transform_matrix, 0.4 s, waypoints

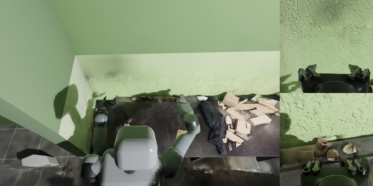R 719 -500 20, 56 -16 -81, -18 -98 7, 45. L 653 219 219, 95 -13 -28, -14 -99 -1, 89. Camera -87 -47 1479, 53 -1 -85, -2 -100 1
right matrix: 0.809 -0.178 0.559 0.719 -0.106 -0.981 -0.160 -0.500 0.578 0.070 -0.813 0.020; gripper: 0.045
left matrix: 0.272 -0.136 0.953 0.653 -0.045 -0.991 -0.128 0.219 0.961 -0.008 -0.276 0.219; gripper: 0.089

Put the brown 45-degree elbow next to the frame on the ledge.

right matrix: 0.818 0.163 0.551 0.665 0.196 -0.981 -0.001 -0.439 0.540 0.109 -0.834 0.070
